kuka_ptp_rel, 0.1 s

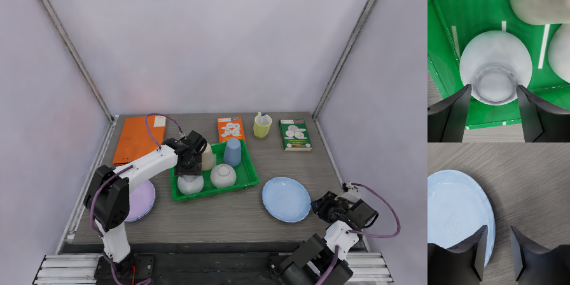R joints -56 56 19 -14 -39 -8, 206 -420 57, 80 -5 -59, -34 -86 -38, 28. L joints -36 107 84 -49 -15 -34, 333 91 91, 40 2 -92, 0 -100 -2, 54. Camera -126 -23 882, 62 1 -78, 0 -100 -2

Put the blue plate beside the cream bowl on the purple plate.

R: PTP_REL {A1 0.40, A2 1.47, A3 0.27, A4 -0.08, A5 -0.17, A6 -0.11}
R: GRIP(28.0)
L: PTP_REL {A1 0.06, A2 -0.05, A3 -0.21, A4 0.16, A5 0.02, A6 0.06}
L: GRIP(13.2)
